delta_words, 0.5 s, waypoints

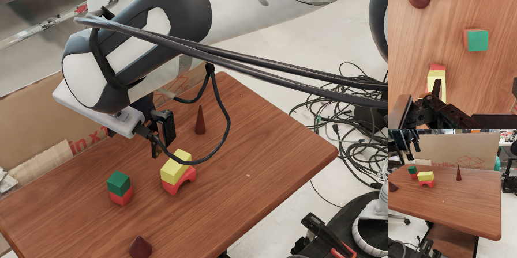R -101 616 558, -3 100 1, -86 -3 51, 88. Camera 730, 0 72 70, 100 0 0

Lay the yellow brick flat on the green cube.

R right 58 down 24 away 4 cw 1 tipright 2 open 1
